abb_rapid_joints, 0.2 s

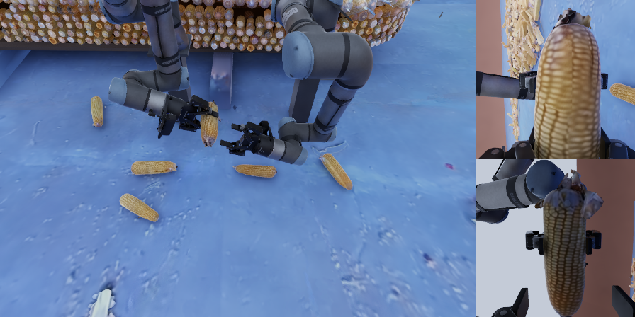R joints -269 -173 -109 7 -26 185, -456 61 367, -5 90 44, -2 44 -90, 87. L joints 103 -140 -132 20 152 21, -417 106 390, 5 -90 -44, -2 44 -90, 59. Camera -1083 25 1047, 61 -1 -79, 0 -100 1
T_ROB_R: MoveAbsJ [-269.1,-173.2,-108.6,7.2,-26.3,184.6], vmax, fine, tool0;
T_ROB_R: g_MoveTo 87.4;
T_ROB_L: MoveAbsJ [102.6,-139.6,-131.7,19.8,152.3,20.6], vmax, fine, tool0;
T_ROB_L: g_MoveTo 59.4;

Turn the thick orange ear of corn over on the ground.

T_ROB_R: g_MoveTo 87.3;
T_ROB_L: MoveAbsJ [98.8,-142.4,-131.3,21.1,147.1,23.5], vmax, fine, tool0;
T_ROB_L: g_MoveTo 18.7;
